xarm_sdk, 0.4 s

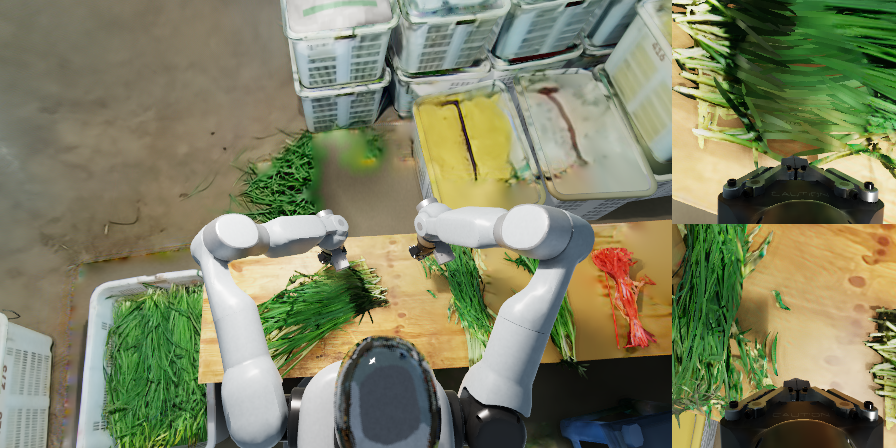R 450 -178 108, 0 0 -100, -35 94 0, 0. L 465 98 13, 2 1 -100, -40 92 0, 0. Camera 22 51 1371, 40 3 -92, 2 -100 -2
right.set_servo_cartesian([450.3, -178.5, 107.6, -179.9, -0.3, -159.4])
right.set_gripper_position(0)
left.set_servo_cartesian([465.2, 97.9, 12.6, 180.0, 1.1, -156.3])
left.set_gripper_position(0)

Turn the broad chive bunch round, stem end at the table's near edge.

right.set_servo_cartesian([450.2, -178.6, 107.5, -179.9, -0.3, -159.4])
left.set_servo_cartesian([453.4, 91.5, 10.6, 180.0, 0.0, -157.7])
